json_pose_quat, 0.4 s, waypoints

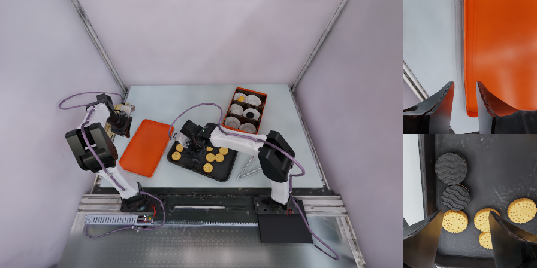R 217 56 80, 9 34 -94, 97 -25 0, 56. L 335 440 86, 24 -8 -97, -28 -96 1, 28. Camera -119 13 857, 51 3 -86, 1 -100 -3
{"right": {"position": [0.217, 0.056, 0.080], "rotation": [0.106, -0.779, -0.601, -0.141], "gripper": 0.056}, "left": {"position": [0.335, 0.440, 0.086], "rotation": [0.022, 0.982, -0.142, 0.126], "gripper": 0.028}}

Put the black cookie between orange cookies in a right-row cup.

{"right": {"position": [0.201, 0.054, 0.073], "rotation": [0.087, -0.784, -0.604, -0.114]}, "left": {"position": [0.335, 0.439, 0.086], "rotation": [0.021, 0.982, -0.142, 0.124], "gripper": 0.026}}
